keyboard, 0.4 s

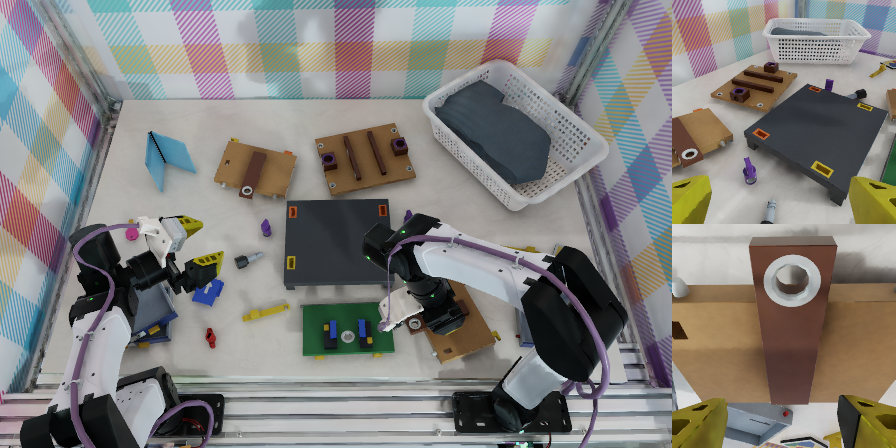R 183 884 331, 37 93 -2, -34 15 93, 55. L -233 778 417, 78 21 59, 60 -1 -80, 70. Camera 967, -1 87 50, 100 1 0

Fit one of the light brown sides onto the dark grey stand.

R> d3 f10 q1
